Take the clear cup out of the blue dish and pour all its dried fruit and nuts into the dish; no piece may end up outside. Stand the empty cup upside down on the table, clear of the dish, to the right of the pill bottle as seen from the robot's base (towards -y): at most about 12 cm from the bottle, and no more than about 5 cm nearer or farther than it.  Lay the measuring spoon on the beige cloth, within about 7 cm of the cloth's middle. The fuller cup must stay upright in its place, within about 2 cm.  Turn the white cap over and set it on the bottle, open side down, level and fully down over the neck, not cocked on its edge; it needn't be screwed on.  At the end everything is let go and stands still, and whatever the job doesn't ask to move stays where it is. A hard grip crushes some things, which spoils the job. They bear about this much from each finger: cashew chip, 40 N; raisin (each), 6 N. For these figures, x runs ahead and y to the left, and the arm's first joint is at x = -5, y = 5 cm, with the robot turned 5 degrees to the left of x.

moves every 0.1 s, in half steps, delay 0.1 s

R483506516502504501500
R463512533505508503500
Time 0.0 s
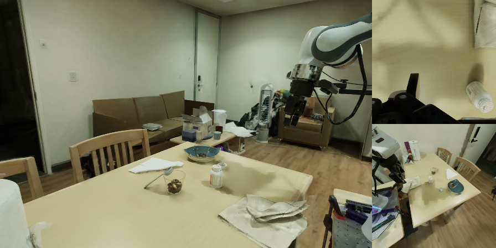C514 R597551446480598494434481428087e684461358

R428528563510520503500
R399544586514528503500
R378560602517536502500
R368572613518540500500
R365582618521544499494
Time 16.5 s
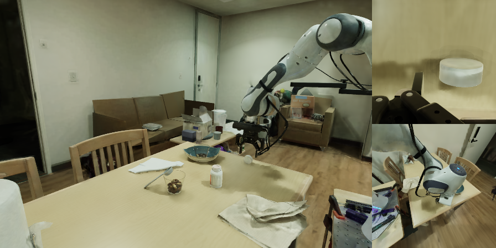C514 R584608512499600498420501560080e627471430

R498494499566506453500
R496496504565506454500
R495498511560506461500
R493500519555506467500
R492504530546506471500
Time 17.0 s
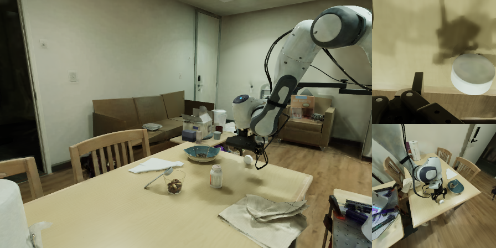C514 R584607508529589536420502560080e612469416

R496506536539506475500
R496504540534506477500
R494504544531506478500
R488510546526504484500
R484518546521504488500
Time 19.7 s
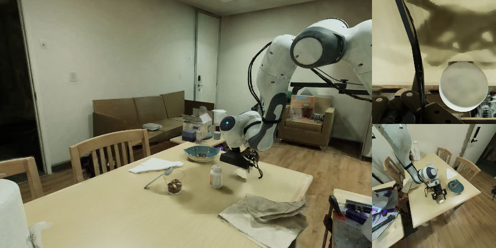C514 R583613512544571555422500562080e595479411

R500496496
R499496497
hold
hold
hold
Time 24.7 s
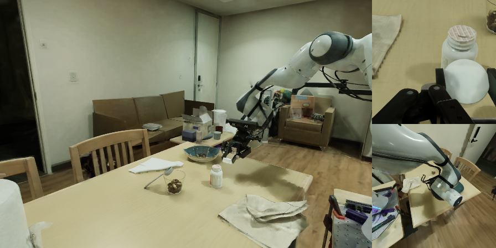C514 R547595469444540428421499561043e632484444

R486490497491502504490
R491490500492504503490
R494492499492504503490
R495494497492504503490
R496496498493502501490
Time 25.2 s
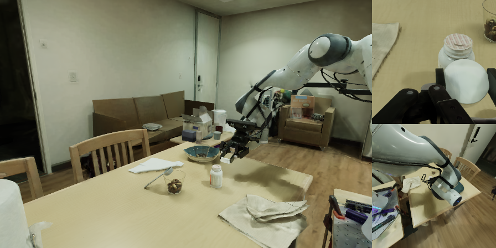C514 R545594468442537427421499562043e632485445

R496500498
hold
hold
hold
hold
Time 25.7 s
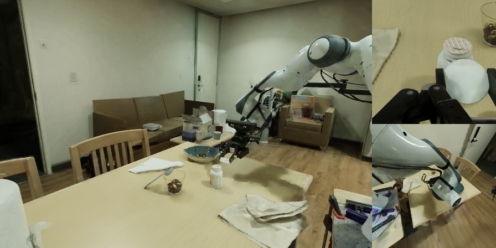C514 R544594468441534427422500562043e632486445

hold
hold
hold
hold
R490490484499500502490
R479480470496500503490
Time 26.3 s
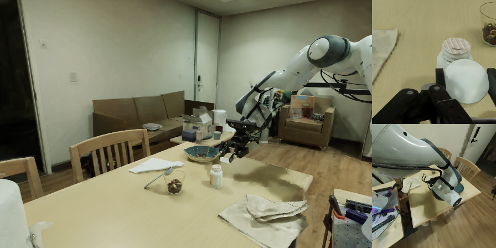C514 R544593468441534427422500562043e631486445

R467480454
R460482442496500503490
R463488439
R471492445
R480498459505502498490
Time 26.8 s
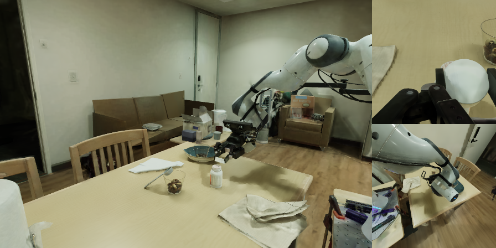C514 R537591461441529424421501561043e629486445

R487498467506504496490
R489498472508504497490
R491498473508504497490
R496500478508504497490
R499500484508504497490
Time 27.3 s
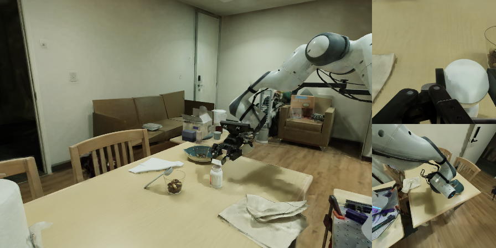C514 R533591456442529424421501561043e627485443

R500502487516504490490
R502504487525502486490
R501504485533502479490
R503504481538500472490
R510506480543500468490
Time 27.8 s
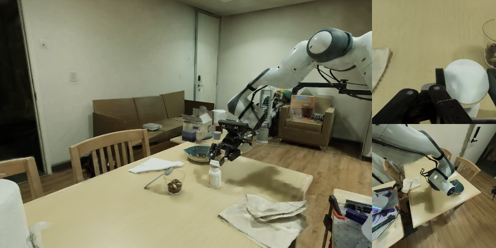C514 R531592456442537428422500563043e626482440

R516508481544498466490
R522510482544498466490
R527512487544498466490
R530516490537498471490
R530520493530498477490
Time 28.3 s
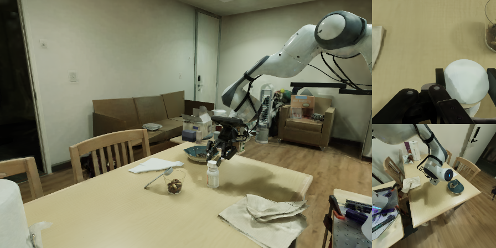C514 R529593454450561438422500563043e622473429

R532524498521498484490
R533528501514500489490
R532524503511500492490
R529518501510498494490
R522512500510498494490
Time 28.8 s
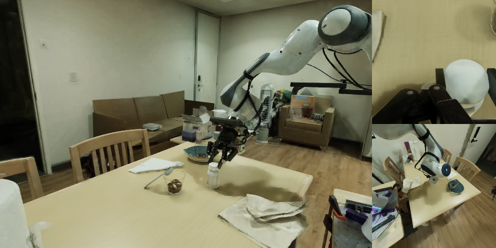C514 R530595454454568443423501563043e621470426

R519510498509496496490
R519510498509496496490
R519510498509496496490
R517508497509496496490
R515508496509498496490
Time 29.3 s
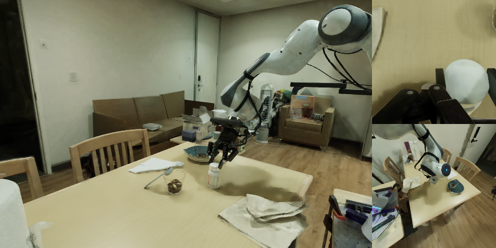C514 R531595455455569444422501563043e622470425

R513508496506498496490
R509508496
R507508495
R504508496
R504508497
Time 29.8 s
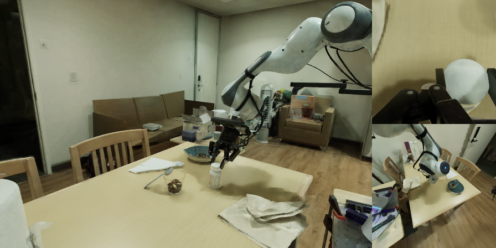C514 R533596454456572446422499562043e622468424

R504508497
R504508497498500499540
R504506497498500499540
R504506497498500499540
R497502501497500501537
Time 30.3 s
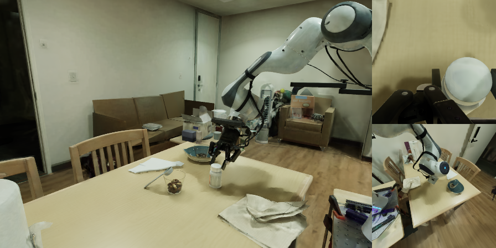C514 R534597454457572446422500562055e622468424

R492474516500500500529
R492452530503500499520
R487430558520498487512
R483414579535496475500
R471414595549494464500
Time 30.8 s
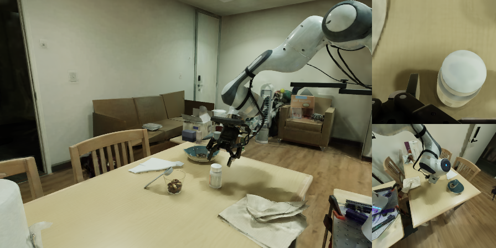C514 R534594458461577449421500561088e622468422

R457422599558494460500
R445442600562494457500
R445462602564494456500
R445480606564494456500
R444494613563494458500
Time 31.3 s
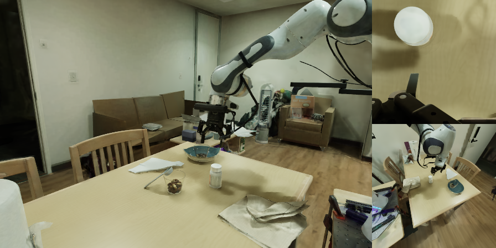C514 R529582476489598484417500556087e616466415

R442508616563494458500
R443518619565494459500
R446524614563494458500
R451528607563494460500
R459528596554496464500
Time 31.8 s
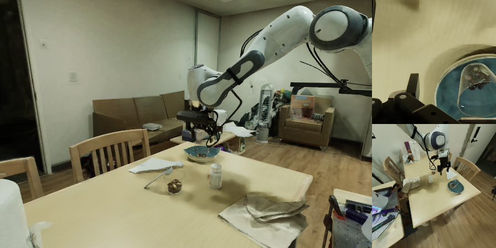C514 R521582495514595528413498550087e603474413

R467528584549498469500
R476528571537500476500
R484528559528502480500
R490516542517504488500
R495504529511504492500
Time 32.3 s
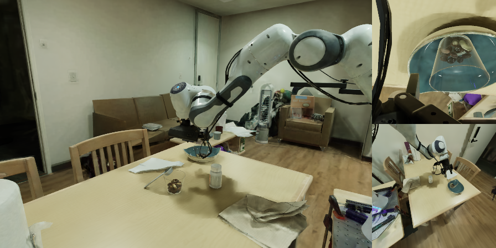C514 R516589506526582551411499546087e591485412

R497494519505504494500
R498488513503504495500
R497488510503504495500
R498492508503502495500
R497496505
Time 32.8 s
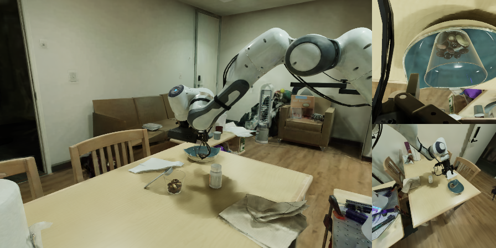C514 R516589509527580553412499547087e589488413

hold
hold
hold
hold
hold
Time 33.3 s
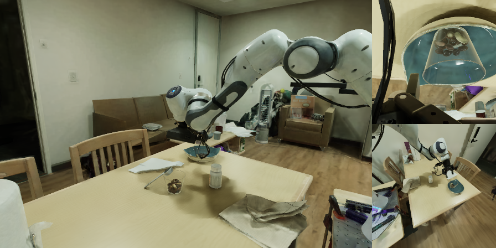C514 R516589509529579554412500548087e588489412

hold
hold
hold
R508522511
R517546524
R523572538
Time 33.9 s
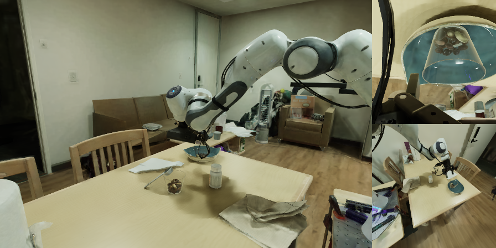C514 R516589510530579554412500547087e587490413

R526590551
R519586552
R512574548
R503556539
R498544535499498506500
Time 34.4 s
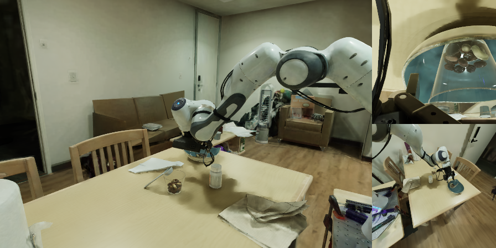C514 R523603517531578553412502548087e586496417

R493528523499498506500
R492518516499498506500
R488510510499498506500
R489508508499498506500
R490508506499498506500
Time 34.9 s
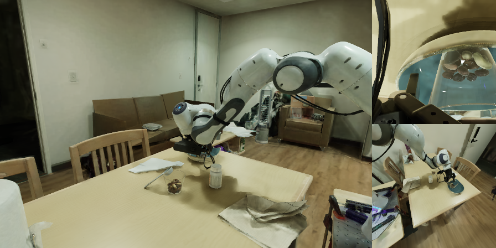C514 R523606520531578554412502548087e585499419

R490508506
R493508505
R496508503
R497506501
hold
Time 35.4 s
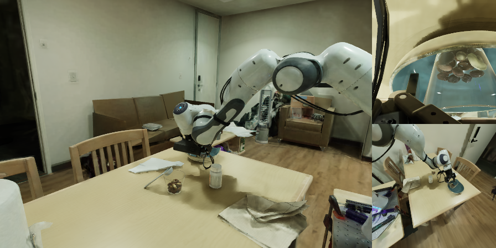C514 R522607521529579554412500547087e585500419

hold
R497500496
R500500496
hold
hold
hold
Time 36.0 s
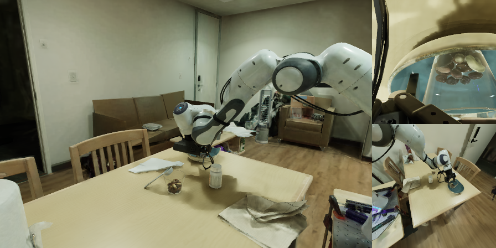C514 R522607521529579554412500547087e585500420

hold
R503498499500500500460
R501498498500500500460
R501498498500500500460
R501498498500500500460
R501498498500500500460
